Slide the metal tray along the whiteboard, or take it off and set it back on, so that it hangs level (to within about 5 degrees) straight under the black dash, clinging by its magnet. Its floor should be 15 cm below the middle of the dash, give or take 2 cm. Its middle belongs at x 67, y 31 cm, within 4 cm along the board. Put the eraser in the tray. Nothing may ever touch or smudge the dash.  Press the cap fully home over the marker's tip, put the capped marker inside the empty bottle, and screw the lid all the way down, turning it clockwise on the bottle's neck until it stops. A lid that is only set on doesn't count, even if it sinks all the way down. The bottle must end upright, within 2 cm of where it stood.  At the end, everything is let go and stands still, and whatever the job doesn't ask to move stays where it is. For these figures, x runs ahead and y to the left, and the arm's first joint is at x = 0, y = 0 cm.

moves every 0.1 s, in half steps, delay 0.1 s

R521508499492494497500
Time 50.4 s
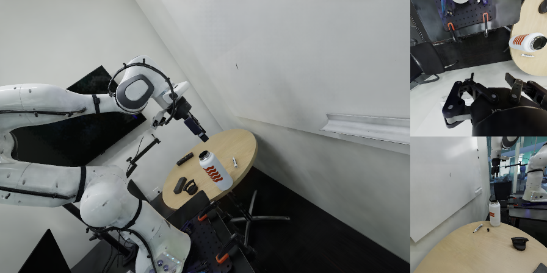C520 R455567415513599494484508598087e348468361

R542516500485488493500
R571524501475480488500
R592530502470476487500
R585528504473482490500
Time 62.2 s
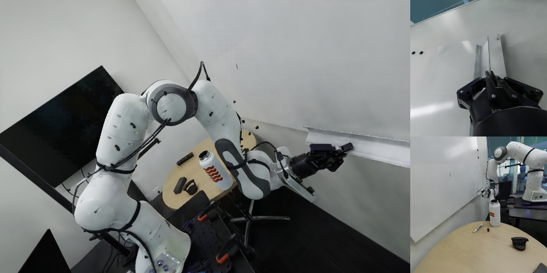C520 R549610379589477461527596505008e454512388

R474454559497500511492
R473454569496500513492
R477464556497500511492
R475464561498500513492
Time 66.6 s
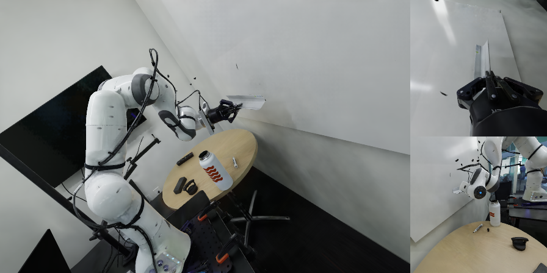C520 R499579482592507462490599493008e422494421

R498504544
R504504535
R507502533
R507502530
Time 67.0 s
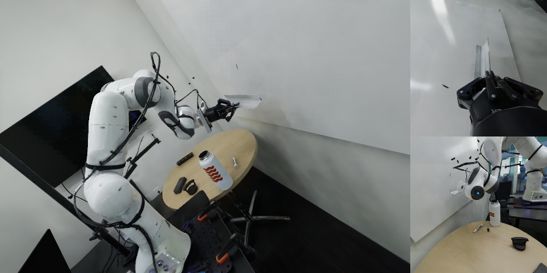C520 R497579488592507462489599493008e421497424

R505502528
R504502527
R504502527
R504502524
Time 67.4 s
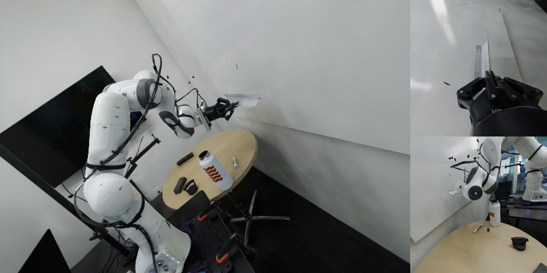C520 R496578491592507462489599493008e420498425

R505504520
R507506513
R507506510
R508506509
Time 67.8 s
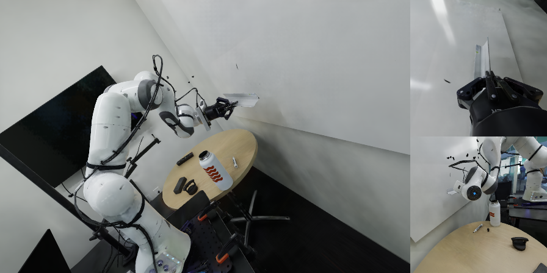C520 R496578493592507461489599493008e420499426

R508504509
R507504507
R504504504
R503504503
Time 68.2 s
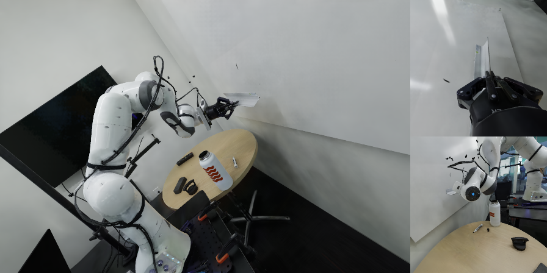C520 R497578493592507461489599493008e420500427

R500502500
hold
hold
hold
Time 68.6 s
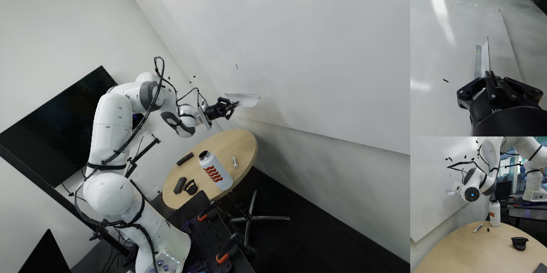C520 R497579494591507460489599493008e420501428

R517498506500502500492
R532496513497504500492
R547496519
R551500523496504501492
R544504522
R545502523
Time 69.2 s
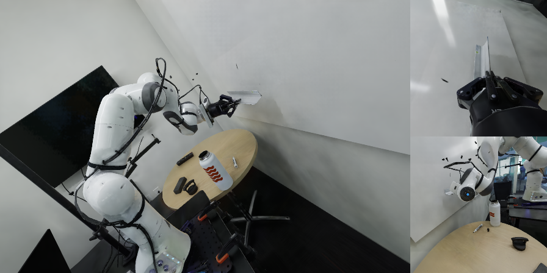C520 R501578494590507457488599492008e421503429

R551500523497500500492
R552498522
R549498522
R549498522
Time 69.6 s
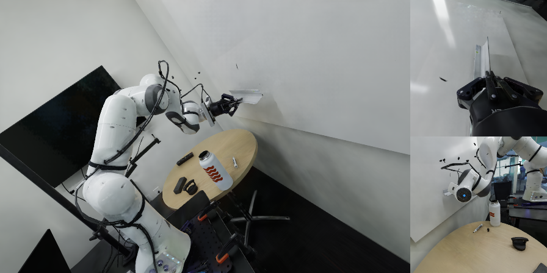C520 R503578496589507455488599491008e421506430

R549498524
R548496523
R546494522494494506492
R544496522491494511492
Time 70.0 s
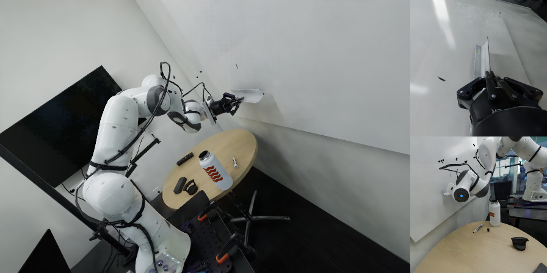C520 R505578496589507454487599491008e422508431

R539496520488494523492
R537498520488494534492
R532502516490496535492
R531500514493494535492
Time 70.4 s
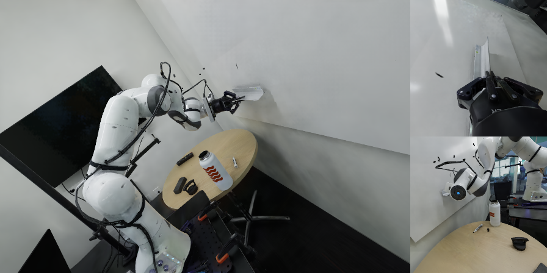C520 R506578497587512453478596484008e422508431

R527498510496494524492
R520498506498494516492
R504500501500496508493
R504500501500494506492
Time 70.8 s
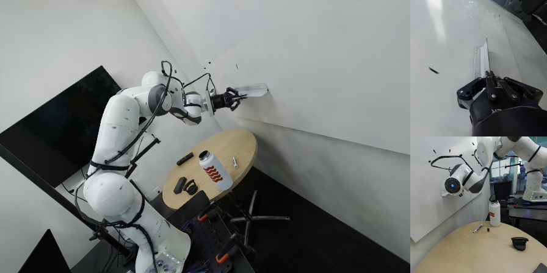C520 R510578499586520453468593482008e424508429

R504500501500494506492
R504500501501494504492
R504500501501494504492
R504500501
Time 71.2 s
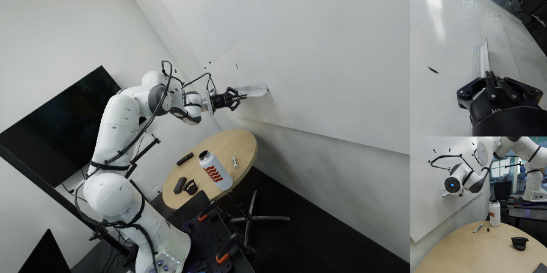C520 R510578499586521453467592481008e424507429

R504500501
R504500501
R504500501
hold
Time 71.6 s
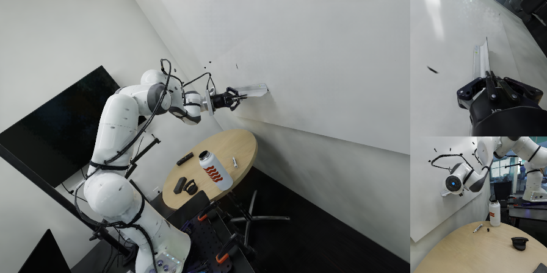C520 R510578499586522454466592481008e424506428

hold
hold
hold
hold
R503500500501502499527
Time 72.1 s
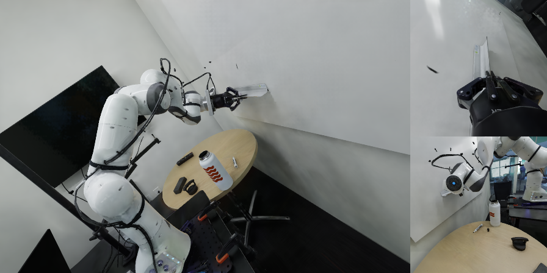C520 R510578499586523455466592481008e424506428

R503500500501502499527
R503500500501502499527
R497500497499504499518
R490500498499504499509
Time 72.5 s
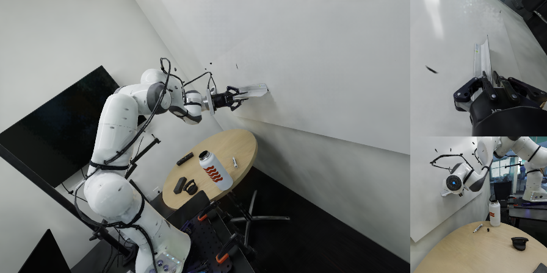C520 R511578499587523456466592481031e425506427

R487500501
R487500501
R489500500
R492500497
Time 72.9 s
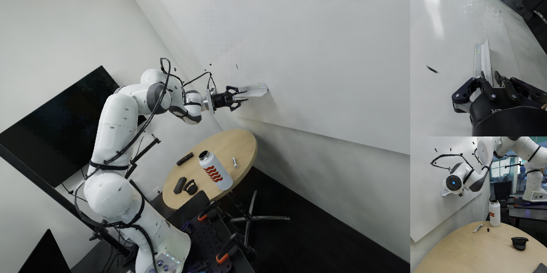C520 R511577499587523456466592481035e425506428

R496504496
R500506497
R501508496
R501506499
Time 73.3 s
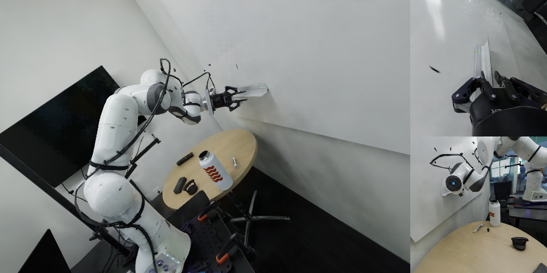C520 R510577499587522455467592481035e424506428

R501504499
hold
hold
R473492512
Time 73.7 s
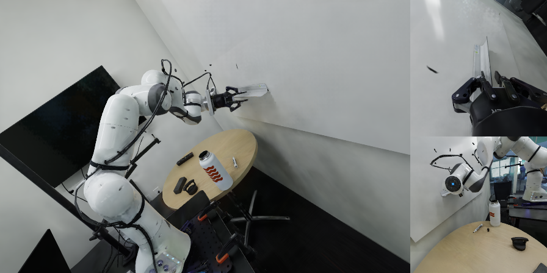C520 R510578499586522454466592481035e424507429

R447486526
R422486535501498501500
R406488536503498503500
R415492528504498504500
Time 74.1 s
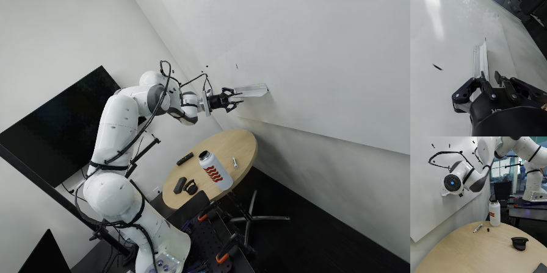C520 R503577502586523454466592481035e422507430

R421504511507500507500
R424516494511502511500
R421526482513502513500
R441518480510500510500
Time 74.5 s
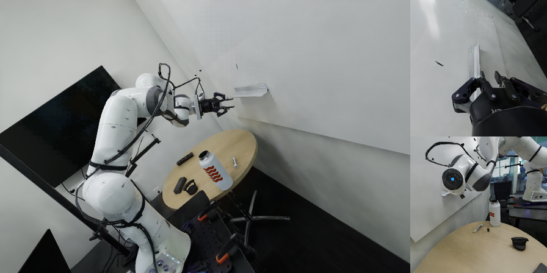C520 R490579506584529454460590484035e419506432

R438516474510500510500
R434518470511500511500
R423522467514500514500
R439514473511498509500e489448472
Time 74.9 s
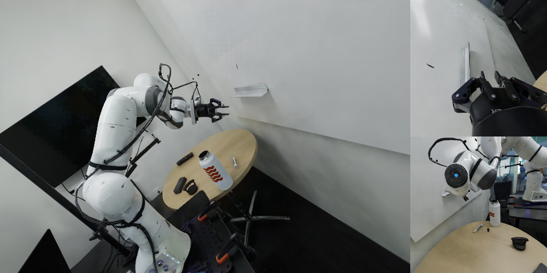C520 R479584505581537454453587488035e418504431

R437514473513496510500e488446470
R434520473514496511500
R422524472515496513500
R441516477514496509500
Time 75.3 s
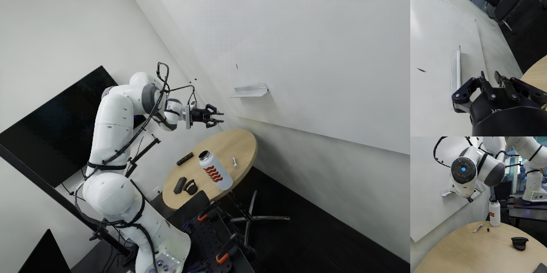C520 R467589502576546454446584493035e416501430

R439518475515496510500
R437524473515498513500
R425530470517498514500
R444520474515498510500
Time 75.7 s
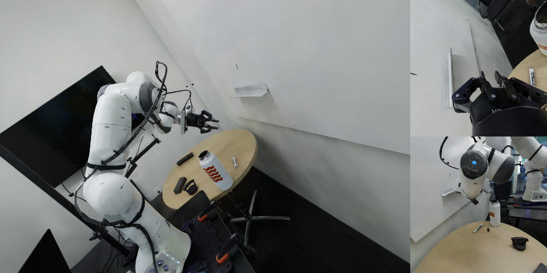C520 R457593501573552456441580496035e416498428

R441520474515498510500
R435522474515498513500
R424528471517498514500
R444520474515498510500e488458470
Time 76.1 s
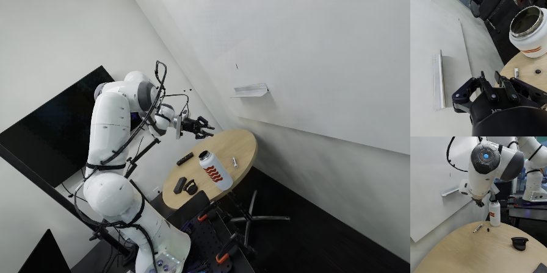C520 R445599499568561459434575501035e416496427

R441520474515498510500e486456472
R437522473515500513500
R427524471517500514500
R444516474514500509500
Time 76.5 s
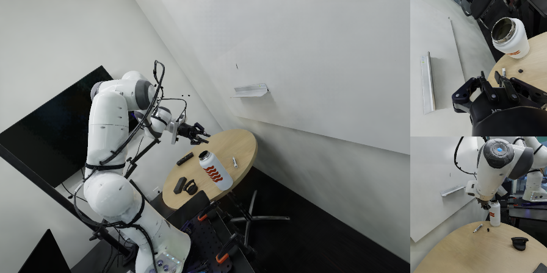C520 R434604497562568461428569505035e415494426

R442518473514500509500
R437522473515500510500
R424528471517500514500
R444520474514500511500
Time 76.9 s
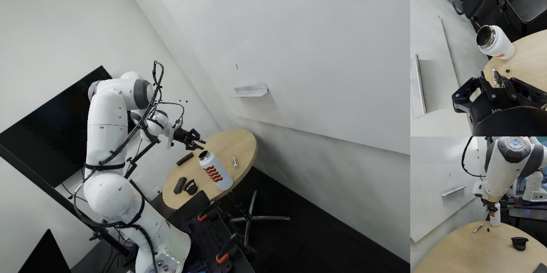C520 R425608496558573464424565508035e414493425

R442520473514500511500
R438522474515502513500
R425528472518502516500e489466474
R444518474515502510500e487466476
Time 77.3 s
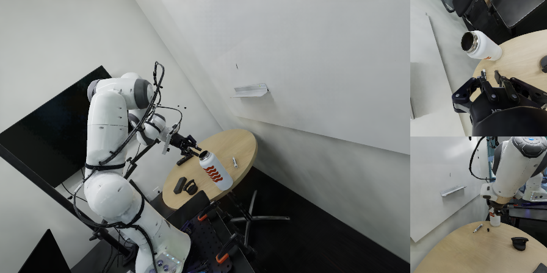C520 R415613494552579467419558512035e415492424

R442518478515502510500
R438520482517502511500
R424526485517502514500
R441518485514502511500
